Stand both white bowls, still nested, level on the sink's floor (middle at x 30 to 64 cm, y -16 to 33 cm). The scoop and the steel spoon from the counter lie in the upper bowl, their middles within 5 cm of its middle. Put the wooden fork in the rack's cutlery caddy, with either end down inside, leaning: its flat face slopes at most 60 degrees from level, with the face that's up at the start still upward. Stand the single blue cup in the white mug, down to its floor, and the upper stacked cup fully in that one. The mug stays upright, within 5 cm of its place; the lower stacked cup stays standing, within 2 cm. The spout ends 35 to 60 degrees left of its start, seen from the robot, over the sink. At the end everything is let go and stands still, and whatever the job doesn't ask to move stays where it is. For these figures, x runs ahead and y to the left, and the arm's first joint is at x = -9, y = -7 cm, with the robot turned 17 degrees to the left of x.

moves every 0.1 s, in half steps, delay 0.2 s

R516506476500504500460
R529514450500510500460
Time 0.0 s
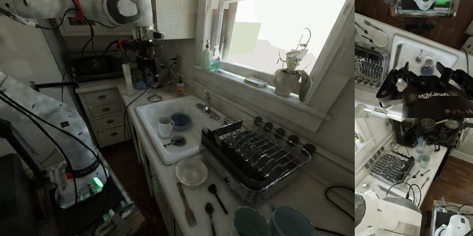C533 R469559417504600497428505569084e377500339

R542520429500514500460
R550522416500516500464
R553522413502514498474
R550520416503514496484
R550520416503514496494
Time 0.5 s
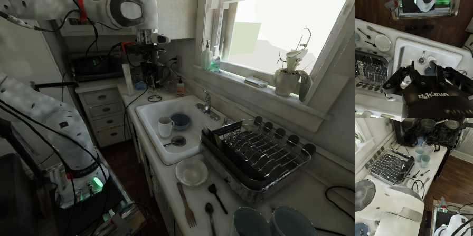C533 R475562406502600497435504576042e377500339

R548520416501512496500
R548520418501512494500
R550520416501512494500
R550522416501512496500
R550522418501512496500
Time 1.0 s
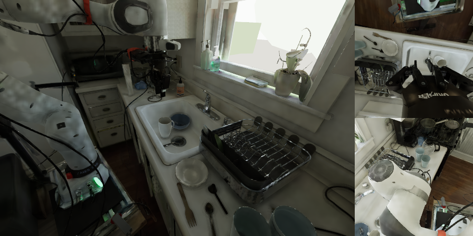C533 R484566392502600497443503582036e376500339

R552522417500512498500
R554524417500514498500
R554524419500514498500
R556524417500514498500
R559522415498512498500
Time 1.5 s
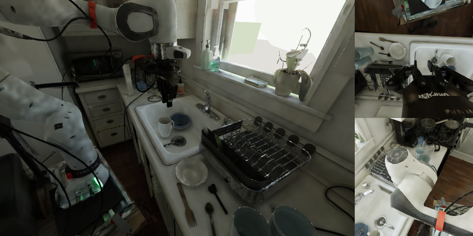C533 R492570377501600498452502588036e378500339

R558520417498512498500
R560516416498512498500
R563514414498514498500
R562512416498512498500
R565514414498512500500
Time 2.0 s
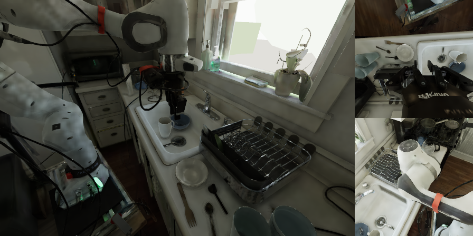C533 R500575362501600499461501592036e382498341

R565514412498514500500
R565514414496514499500
R567514413498514500500
R567514413498514500500
R564514416498512500500
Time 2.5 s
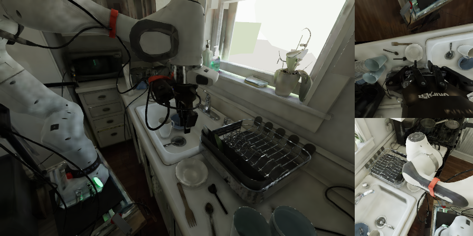C533 R509579347501600499470501596036e389497343

R566514417500514500500
R566516417500514500500
R566514419502514500500
R568516417500514500500
R569516415500514500500
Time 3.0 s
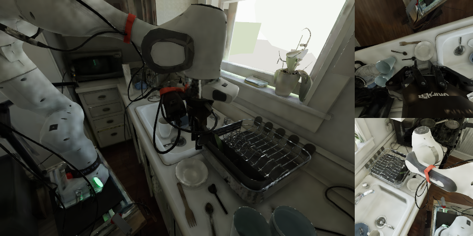C533 R518583332501600499480501598036e400496347

R568516417500514500500
R569516415500514500500
R571516413500514500500
R569516413500514500500
R571516411498514500500
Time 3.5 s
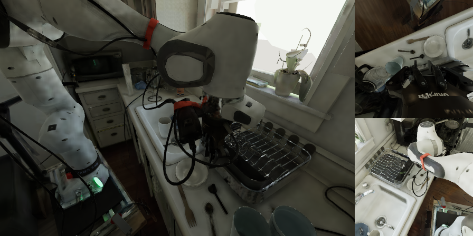C533 R526587318500600500491500600036e413497350

R572518409498514500500
R569516411498512500500
R569520411498512500500
R567522413498512502500
R562522420500512502500
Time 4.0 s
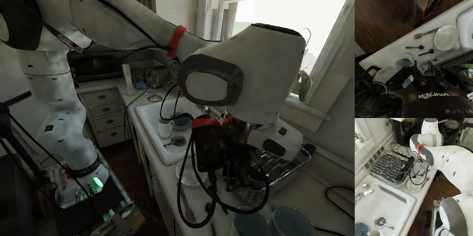C533 R536591303501600500501500600036e428502353

R549514440500508502500
R539518455
R533520468
R528522476
R525520479
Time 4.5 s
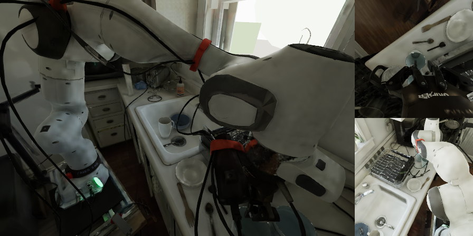C533 R543596293501600499508501600036e441508353

R523518481
R522514485
R520510487
R520508487
R520508487
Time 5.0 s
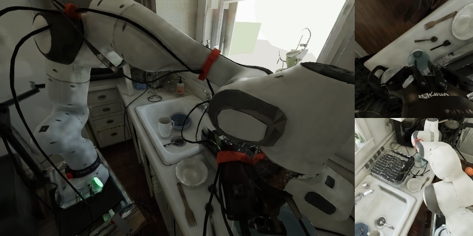C533 R545601290500600499508501600036e445511353

R520508487
R518504490
R515500492
R515496496
R515494496
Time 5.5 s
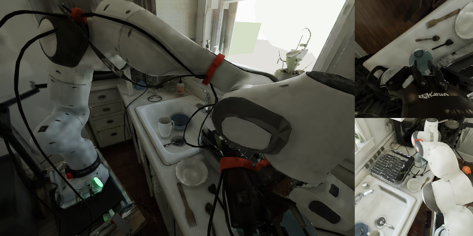C533 R546603288499600499508501600036e447513352

R513494496
R509496495
R504498499
hold
hold
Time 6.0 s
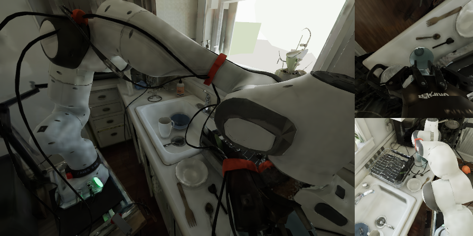C533 R548602287501600499507500600036e448514351

hold
hold
hold
hold
hold
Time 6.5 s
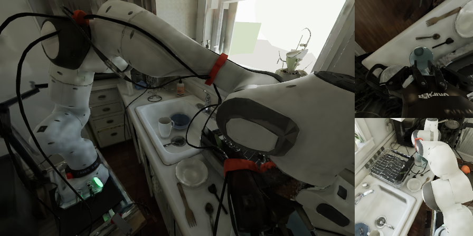C533 R548603288500600500506500600036e449514351

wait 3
R496516499
R494528501500502500500
R492538501
R494536501
R498534500
R500530498
R502530498
R502530498
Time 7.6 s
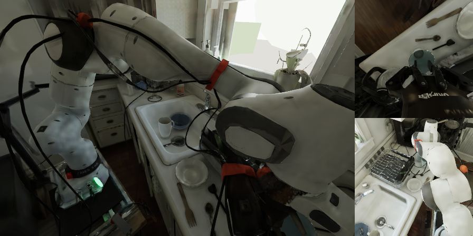C533 R547607288498600501507499600036e450515351

R502528498
R502528498
R502524498
R502518498
R502512498
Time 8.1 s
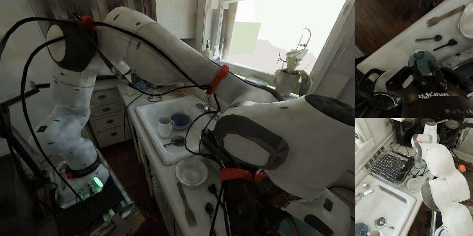C533 R547611288498600501507499600036e451516352

R502508498
R502508498
R500506500
R500504502
hold
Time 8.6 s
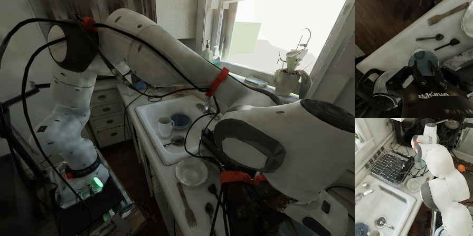C533 R548613288499600500507500600036e451516352

R497496504
R497494504
R497494504
R498494502
hold
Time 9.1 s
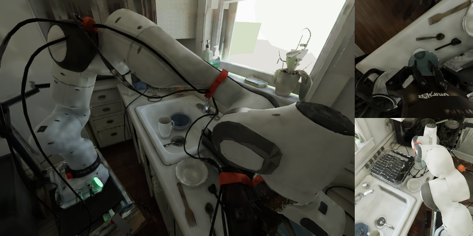C533 R548613288500600500507500600036e451516352

hold
hold
hold
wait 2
R498500500500500502540
R498500500500500502540
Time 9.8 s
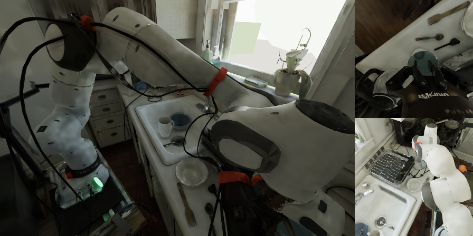C533 R547612288500600500507500600036e450515352

R498500500500500502540
R498500500500500502536
R498500500500500502529
R498498500500500502529
R494472499500500502529
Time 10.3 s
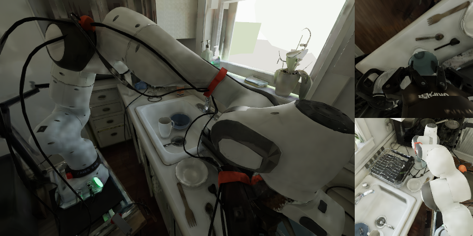C533 R547612288500600500507500600055e449515352

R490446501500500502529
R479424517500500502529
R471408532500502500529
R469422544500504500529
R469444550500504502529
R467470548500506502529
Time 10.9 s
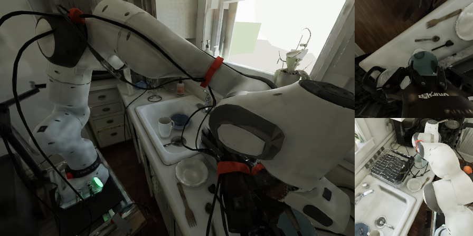C533 R545602291501600501505499600055e445511352

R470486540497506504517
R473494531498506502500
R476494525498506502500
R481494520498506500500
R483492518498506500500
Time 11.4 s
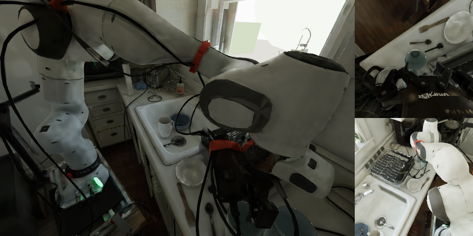C533 R542598298500600501505499600084e439507353

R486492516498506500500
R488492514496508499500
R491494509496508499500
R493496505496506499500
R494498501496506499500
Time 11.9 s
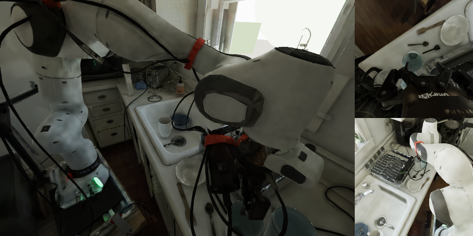C533 R540597301499600501505499600084e436505354

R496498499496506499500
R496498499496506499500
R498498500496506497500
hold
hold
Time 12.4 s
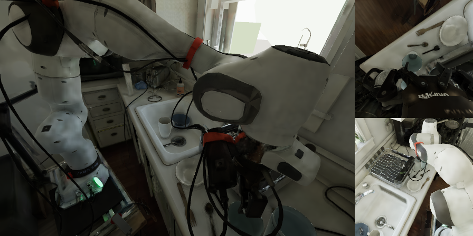C533 R539596301499600500507500600084e435505354

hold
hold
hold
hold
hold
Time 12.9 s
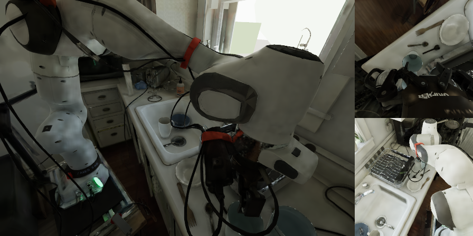C533 R539596301500600499508500600084e434505354

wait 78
R510510487502504500460
R516518474502510500460
R521524467502512500460
R520522475502510502464
R521520481500510500473
R522516485502508500484
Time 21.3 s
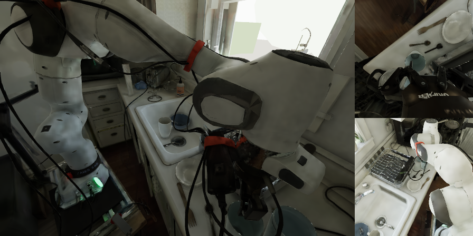C533 R540599297500600500512500599052e437506354

R520512487502510500493
R518510486502510500500
R516510486502510500500
R516510488502510498500
R518510488502510498500
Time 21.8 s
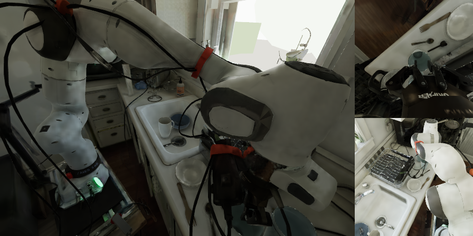C533 R543601293499600499515501599035e442509353

R515508492502508498500
R512506498500508498500
R510504501500506498500
R508500503502506498500
R508500503502506498500
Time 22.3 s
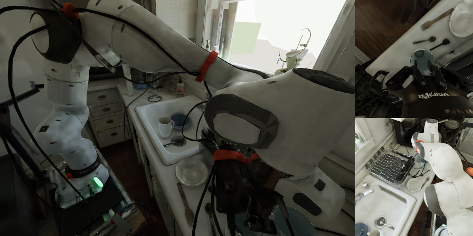C533 R544603291499600499517501599035e444510353

R508500503502506498500
R506500503
R504500503
hold
hold
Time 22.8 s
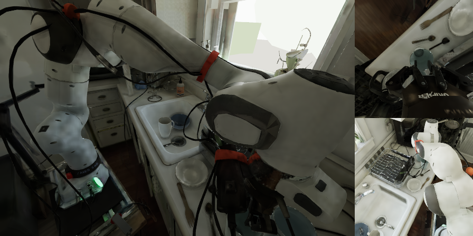C533 R545603292500600500519500598035e444511353

hold
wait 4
R500516500
R500530500
R500540500
R500536498
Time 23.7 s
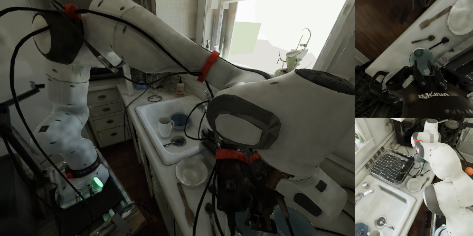C533 R545603292500600501520499598035e445511353

R502534498
R504530499
R504528499
R502528498497498495500
R502528498497498495500
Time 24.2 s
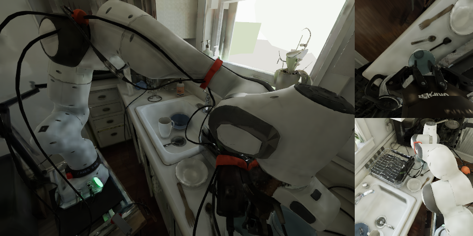C533 R545609292498600501521499598035e447513353

R502528498499498494500
R500524500499498494500
R500516498499498494500
R500512500499496494500
R500508500499496494500
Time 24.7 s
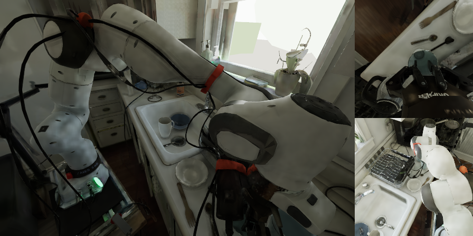C533 R545612292497600501521500598035e448514353

R500508500499496494500
R500508500499496494500
R498506502
R495502503
R495496503
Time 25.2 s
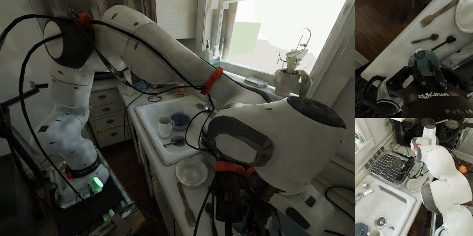C533 R545613291499600500521501598035e448514353

R495492505
R497492504
R497494504
hold
hold
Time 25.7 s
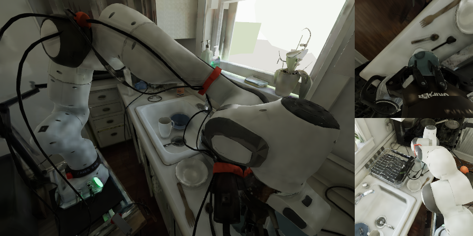C533 R545613292501600500520500598035e447513353

hold
hold
hold
R503502496
R503502496
R503502496
R503502496
R503502496
R503502496
hold
R503502496
R503502496
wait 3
R503496496500500502540
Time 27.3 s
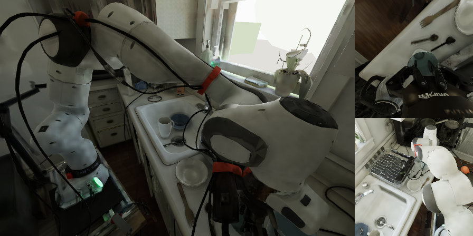C533 R545613292500600500520499598035e447513353

R503496496500500502540
R503496496500500502540
R500496500500500502537
R498498502500500502529
R496498501502500502529
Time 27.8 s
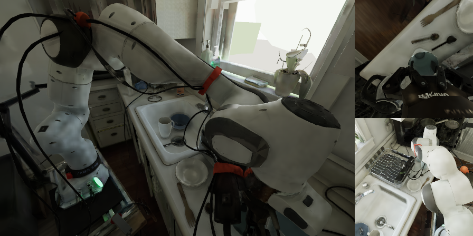C533 R546613291501600500520500598055e447513353

R492470503502500502529
R487444504502500502529
R479422519500500500529
R468410538500502500529
R460424553500504498529
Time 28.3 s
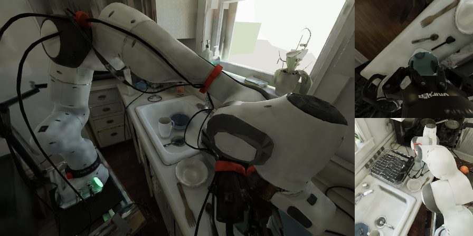C533 R545609291499600500518500598055e446512353

R459444561502504498529
R459468559502504498529
R458486551504504501529
R462494543504504501529
R464496537502504500529
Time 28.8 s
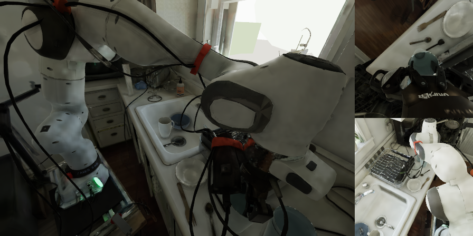C533 R543598298500600499518501598055e439507354

R467494534502504500529
R469492534502504498529
R471492534502504498529
R471492530502504498529
R474494527502504498529
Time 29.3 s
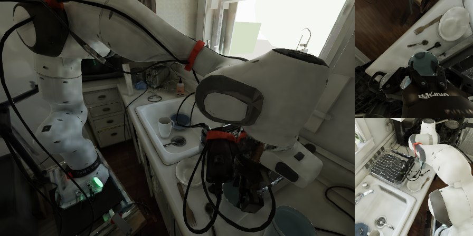C533 R540597301499600499518501598055e436505354

R477498521502504498529
R479500517502504498529
R480500515502502498529
R482500516502502498529
R484498514502502498529
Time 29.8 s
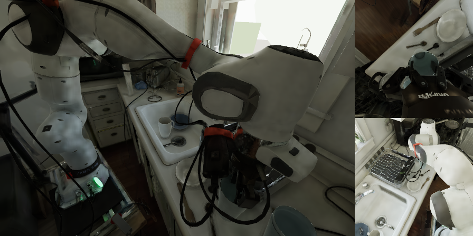C533 R539597303499600499519501598055e434504354

R490498511500502498529
R495500505500502498529
R502502500498500498529
R505502497498500498529
R505502495498500498529
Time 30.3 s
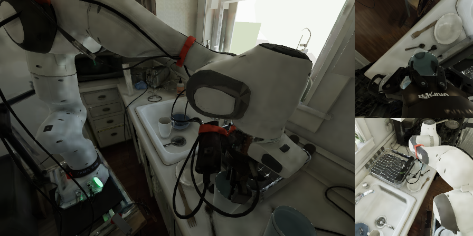C533 R537596305499600501520500598055e431503354

R505502497498500500529
R505500497500500500529
R502500498500500500529
R502500498500500500529
R502500498500500500529
R502500498500500500529
R502500498500500500529
R502500498500500500529
R502500498500500500529
R502500498500500500529
R502500498500500500529
R502500498500500500529
R504500499500500500529
R502500498500500500529
R502500498500500500529
R502500498500500500529
R492500527500496500529
R480502554500490500529
R466502580500486500529
R454502598500484500529
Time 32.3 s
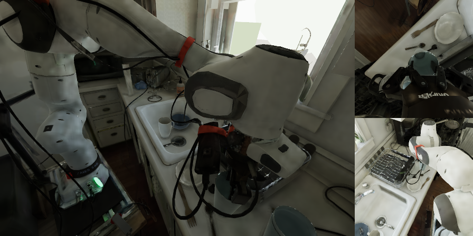C533 R537597306500600500519500598055e429502354

R445500605502484498529
R438498606502484498529
R437498604505484497529
R435498604505484497529
R435500602503484496529
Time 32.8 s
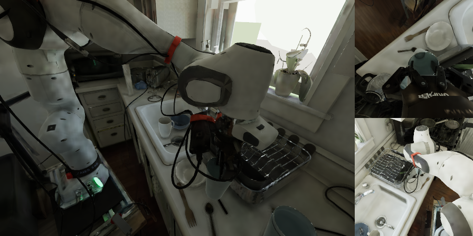C533 R532597322498600499509502600055e421499354

R435500602503484496529
R437502602503484496529
R437502600502484498529
R438502598502484498529
R438502596500484498529
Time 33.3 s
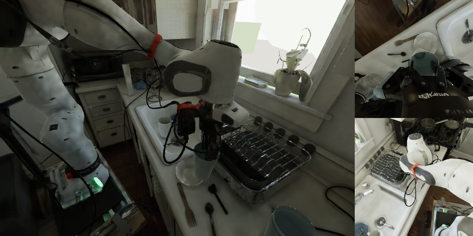C533 R524597340499600499499501600055e411497352

R438502594501484496529
R438502594501484496529
R438502594501484496529
R440502593500484498529
R442502593500484498529
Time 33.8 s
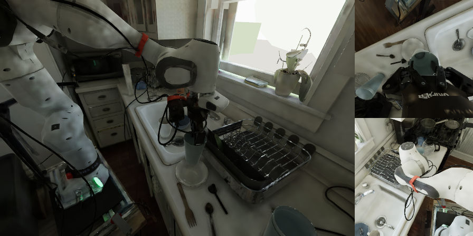C533 R516598358499600500489500599055e403496350

R445504591500486498529
R445504591500486498529
R447506589501488496529
R449506592501490496529
R451506590500492498529
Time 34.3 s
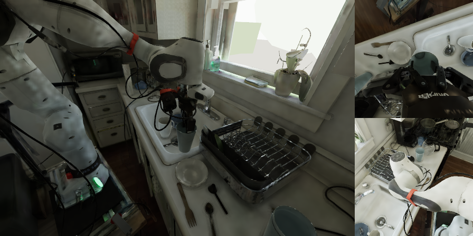C533 R509598375499600500480500598055e399496350

R451506592500494498529
R453508592502494498529
R452508594502494498529
R452508594504494501529
R454508594504494501529
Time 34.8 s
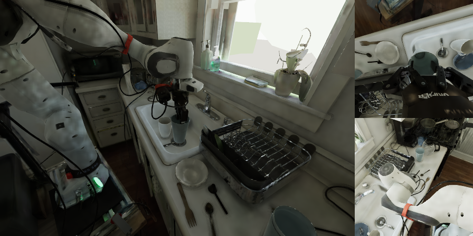C533 R503599393500600499474501597055e397496351

R456510595502494500529
R458512595502494500529
R458514595502494500529
R460516595502496502529
R464516596502496502529
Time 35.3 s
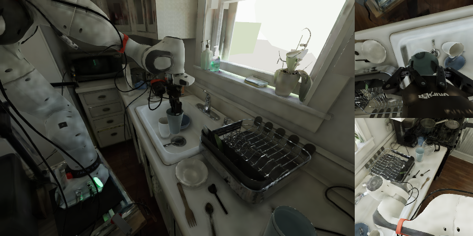C533 R496600410501600499469501595055e398495353

R466514596502496502529
R470512599500494502529
R472510599500494502529
R471510601500494502529
R471510601500496502529
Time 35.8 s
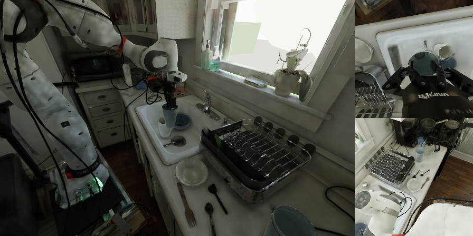C533 R490602427501600500465501594055e400495358

R471512601499496504529
R471512601499496504529
R471514601499494504529
R474524599499494504529
R474536597499494504529
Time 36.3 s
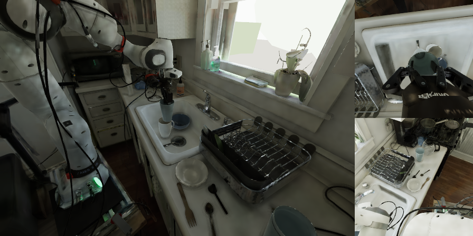C533 R484603445501600500461501592055e404496365

R477542590500494502529
R484536568500496502529
R488536555499498504529
R490532545499498504529
R490530541502498502529
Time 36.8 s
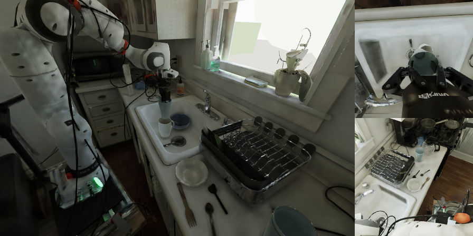C533 R480609459501600499457501590055e409498373

R488528539502498502529
R487524533502498502529
R488520529500500502529
R490518525500500502529
R491516523500500502529
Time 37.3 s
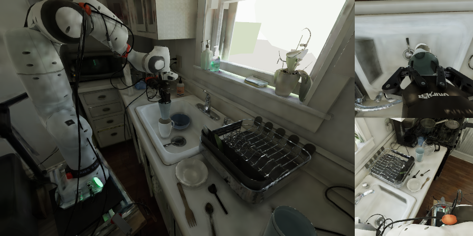C533 R479613464501600500455501589055e412499377

R491516523500500502529
R491516523500500502529
R492512517500500502529
R492508513500500502529
R493506509500500502529
